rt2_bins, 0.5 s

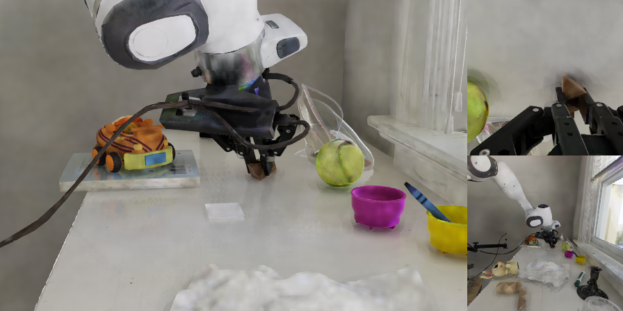R 629 253 19, 39 36 -85, -69 72 -1, 20. Camera 274 -458 220, 40 89 -23, 91 -41 0

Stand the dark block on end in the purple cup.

0 114 88 151 112 166 86 255
